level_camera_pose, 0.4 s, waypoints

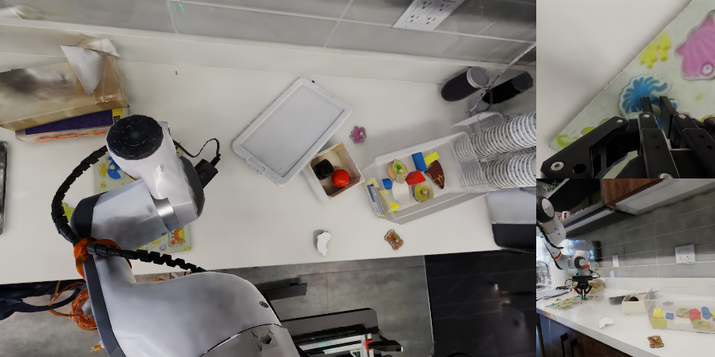R -159 674 103, -9 100 -2, -59 -7 -80, 11. Camera 700, 16 97 17, 99 -17 0
R460668276491600498441493420011

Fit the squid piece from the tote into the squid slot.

R461668276491600497441492420026
